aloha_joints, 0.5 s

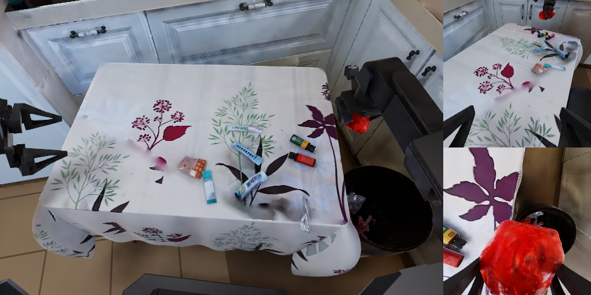R joints -115 38 121 -58 -112 2 87, 683 -353 87, 4 -3 -100, 27 -96 4, 66. L joints 48 -66 -7 96 111 -34 -79, 502 333 195, 46 -79 -42, -87 -50 0, 99. Torso joints 300. Base. Camera 208 -78 677, 52 9 -85, 11 -99 -4
[0.831, -1.155, -0.123, 1.669, 1.946, -0.589, -1.383, 0.99, -2.015, 0.671, 2.110, -1.010, -1.953, 0.028, 1.524, 0.66, 0.300, 0.000, 0.000, 0.000]

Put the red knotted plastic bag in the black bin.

[0.831, -1.155, -0.123, 1.669, 1.946, -0.589, -1.383, 0.99, -2.123, 1.064, 2.235, -1.148, -1.865, 0.341, 1.519, 0.26, 0.300, 0.000, 0.000, -0.006]
